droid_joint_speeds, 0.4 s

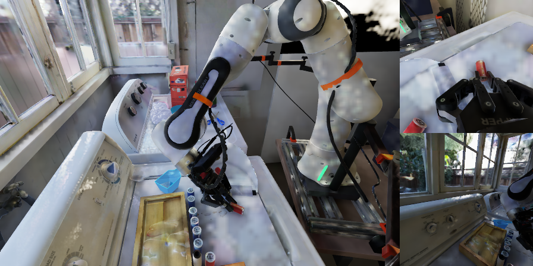R joints 1 34 19 -115 24 105 28, 346 263 23, -75 31 -58, 39 92 0, 23. Camera 385 679 558, 12 -83 -54, -99 -15 0

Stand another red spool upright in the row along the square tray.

[0.00, 0.00, 0.00, 0.00, 0.00, 0.00, -0.01, 1.00]
